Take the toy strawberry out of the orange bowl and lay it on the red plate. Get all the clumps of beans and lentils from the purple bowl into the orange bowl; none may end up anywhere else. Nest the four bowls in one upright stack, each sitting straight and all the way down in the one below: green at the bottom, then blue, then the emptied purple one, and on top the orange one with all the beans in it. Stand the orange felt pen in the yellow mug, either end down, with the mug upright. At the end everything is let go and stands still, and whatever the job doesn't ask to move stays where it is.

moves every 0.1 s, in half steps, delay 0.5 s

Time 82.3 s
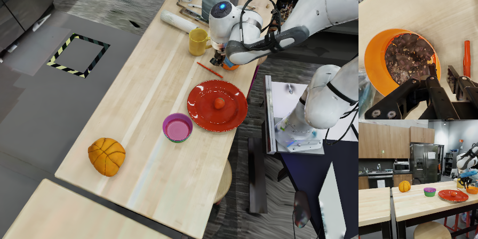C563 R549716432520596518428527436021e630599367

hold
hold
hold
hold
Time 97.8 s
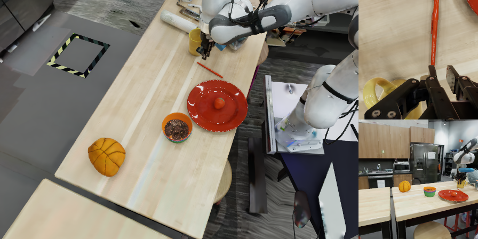C563 R528711435500600501437501422022e620600372

R506516498
R507508496
R507504496
R507502496
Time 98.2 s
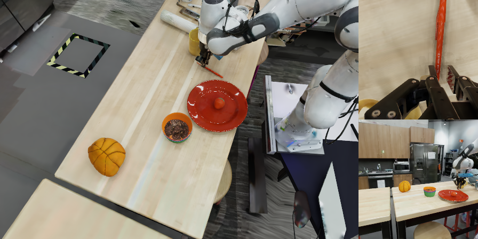C563 R528724435501600501438501422022e614601375

R507502496
R507502496
R507502496
R507500496
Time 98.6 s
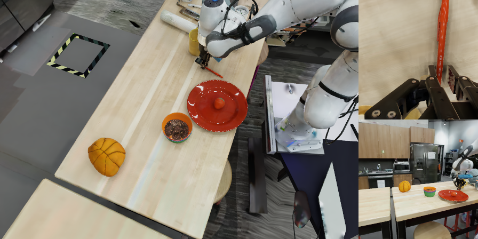C563 R528726435501600501438501422022e613602376

R505498496
R503496497
R502496496
R502496496
R500496494
R499496496
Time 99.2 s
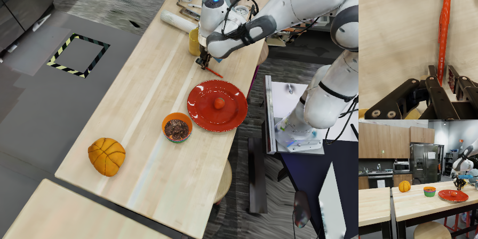C563 R528727435500600501438501422022e613602376

R497498497
R499498498
hold
hold
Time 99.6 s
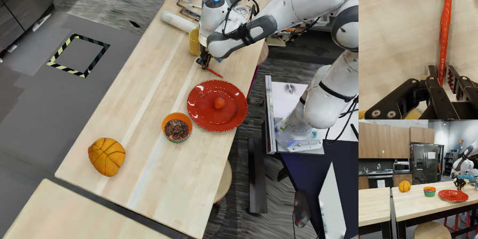C563 R529727435500600501438501422022e613602375

hold
R500500500500500500479
R500500500500500500479
R500500500500500500482
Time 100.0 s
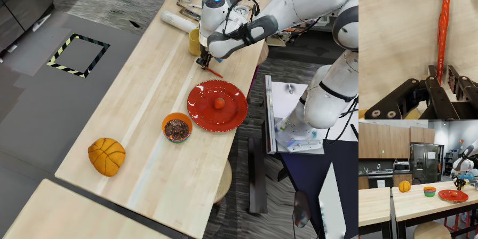C563 R529726434500600501438501422022e614601375

R500500500500500500491
R500500500500500500493
R500500500500500500493
R500500500500500500493
hold
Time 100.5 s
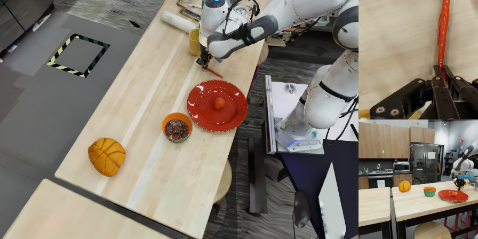C563 R529726434500600501438501422008e614601375

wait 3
R500490500
R500478500
R500446500
R503416500
R503374500
R503342503502502499493
R498328523516512507493
R495326541531520515493
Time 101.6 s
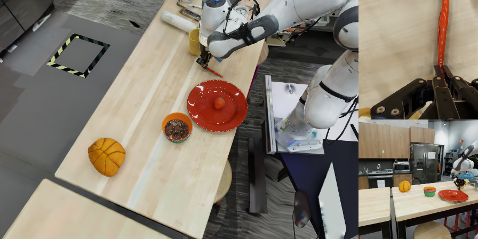C563 R529725434499600501438501422007e615601375

R492352562549532524493
R489376573560540530493
R482408584568546537493
R482432587571546540493
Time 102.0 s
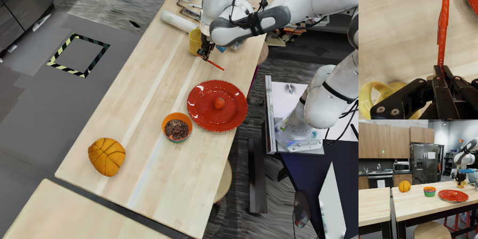C563 R528709434497600501438499422007e622600371

R482452587572546541493
R482464581568544539493
R487478559550532531493
R486486554543530529493
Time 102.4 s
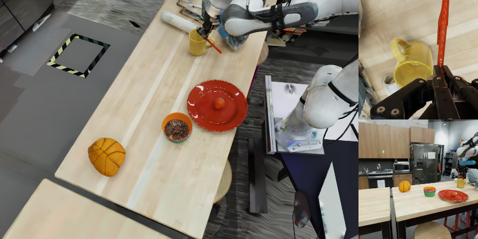C563 R525685444485595526427507432007e633600364

R485490547534522524493
R480490554538524526493
R478494548531520521493
R473494555534520524493
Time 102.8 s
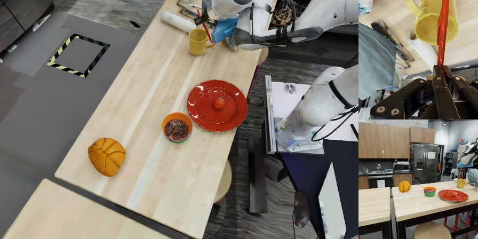C563 R522676456477575562412511454007e634600358

R470492560535524525493
R471490559532522522493
R471492549526516518493
R472494537516510513493
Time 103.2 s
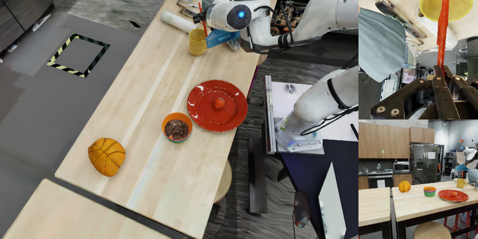C563 R522674461477558578406508467007e629600354

R478494529509506508493
R481494524507504505493
R484492521505502503493
R484494519505502503493
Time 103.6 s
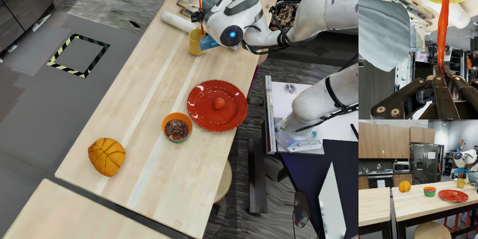C563 R521673466481543588403503477007e624600356

R486496517
R487498516
R489502512
R492502506
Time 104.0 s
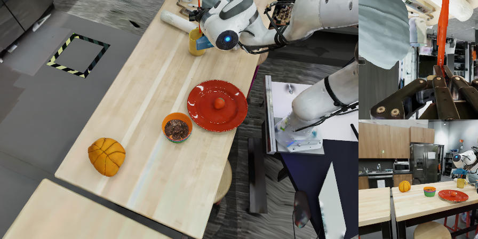C563 R519673468482539590402500480007e622600358

hold
hold
R503498497
R505496496
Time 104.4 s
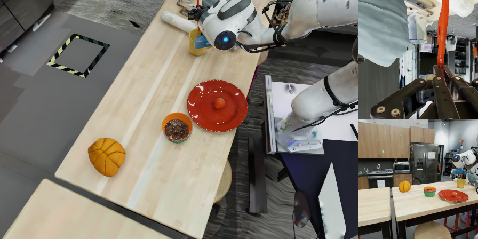C563 R518673470482537591402500481007e621600359

R505498496
R505498496
R505498496
R505498496
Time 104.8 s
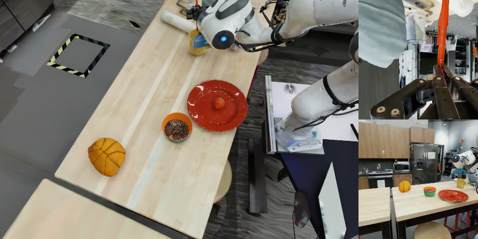C563 R517673471482537591402499481007e620600361

R505498496
R505498496
R505510496
R505522493
R507558489
R507588484
R504614480
R500628482
R494612484
R492596488
R489572491
R491558492
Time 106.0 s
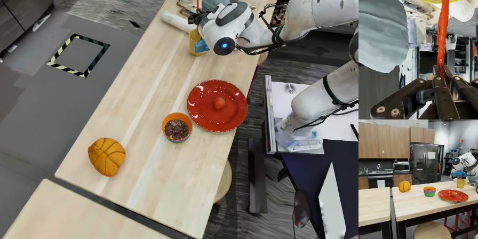C563 R519679469482536592402500481007e619600362

R490538495
R492526497
R493516498
R493512498
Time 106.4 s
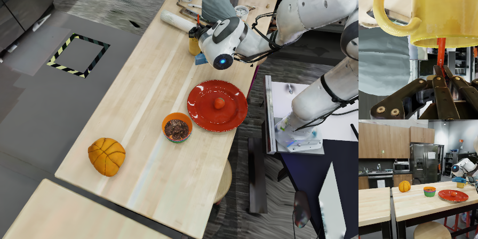C563 R520694467482536592402500481007e615601367

R493512498500498500514
R493512498500498500514
R494512500497500500514
R497510500497500500505
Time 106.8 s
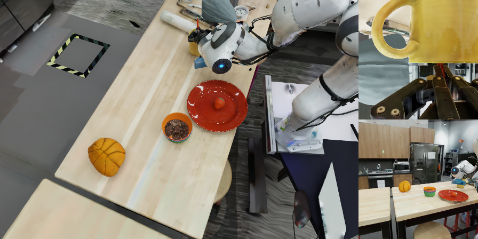C563 R520699466482536591402500481007e613601370

R498506501
hold
hold
R497498503
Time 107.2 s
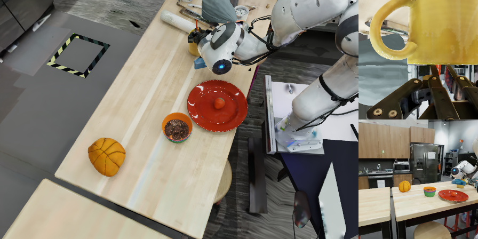C563 R519699466482536591402499480019e613601371

hold
hold
hold
hold
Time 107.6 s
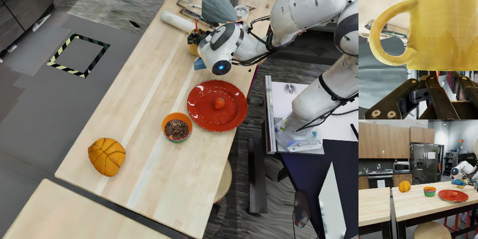C563 R519701466482537591402500480022e612601371

hold
hold
hold
R502492490
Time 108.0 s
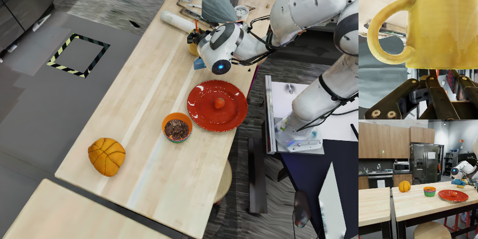C563 R519700466481537591402499480022e612601371

R504484480
R510462460493500498540
R516438442489500496540
R523414444471500491540
R523414456471498491540
R525412468462498490540
R520426477467496492536
R517430480460496490527
R511440482462494490518
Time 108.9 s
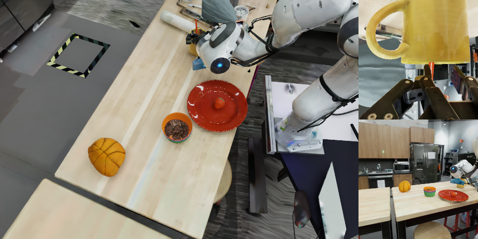C563 R518698462483542589402498482038e614601368

R508430482453494488509
R507444484461494491500
R507440484458494488500
R508442482457494487500
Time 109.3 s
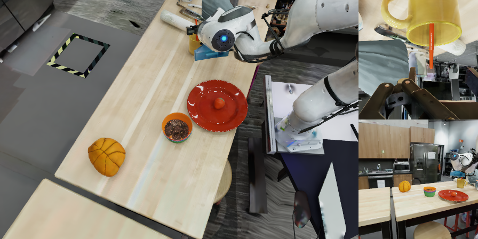C563 R520686458486559579401499484075e622600359

R507450484461496488500
R504458486470496489500
R499478490481496493500
R498494491489496493500
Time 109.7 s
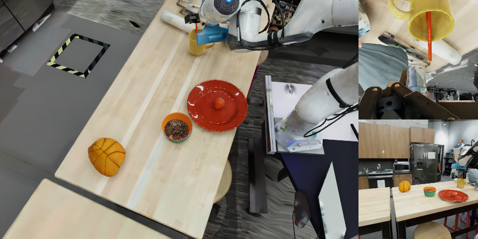C563 R520677456487576564402498483088e627600358

R498504494492498494500
R500506494495498494500
R502502496496498495500
R502500496
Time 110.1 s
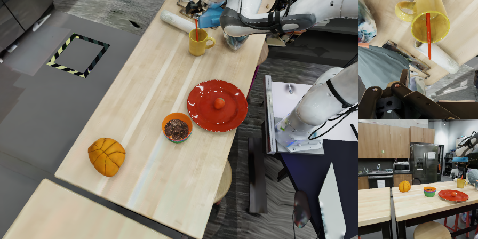C563 R522669455490586549402498482088e629600359

R503498497
hold
hold
hold
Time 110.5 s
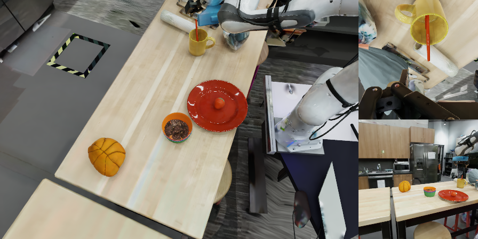C563 R521669454491588547402499481088e628599360

hold
hold
hold
hold
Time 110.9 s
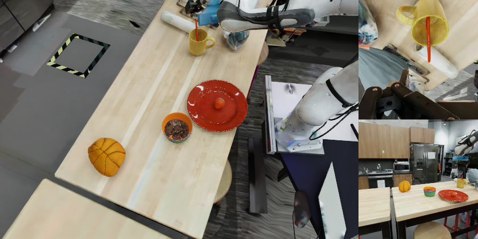C563 R521669454491588546402500481088e628599361

hold
hold
hold
hold
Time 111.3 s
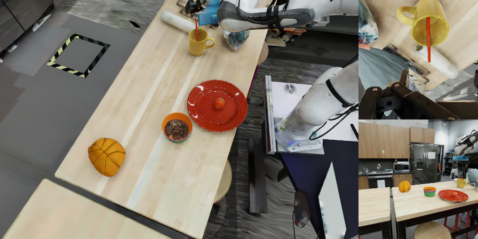C563 R521669454492589546402501481088e628599361

hold
hold
hold
hold
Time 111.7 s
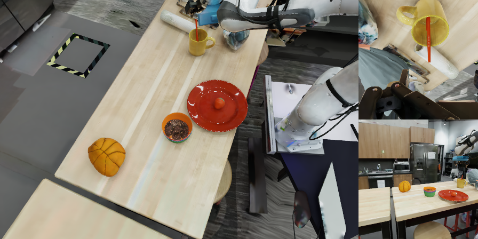C563 R521669454492589546402501481088e628599361

done
